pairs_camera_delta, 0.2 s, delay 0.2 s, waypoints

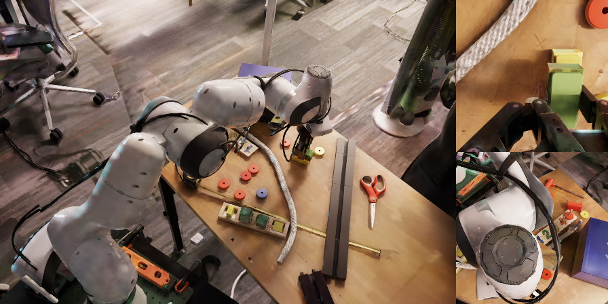R 251 2 1395, 0 64 77, 49 -67 56, 32. Camera 1135, 0 -63 -78

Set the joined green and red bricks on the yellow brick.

position x=+3 y=-6 z=+10 rotation rx=+0.5 ry=+0.0 rz=+0.3 grip=-32
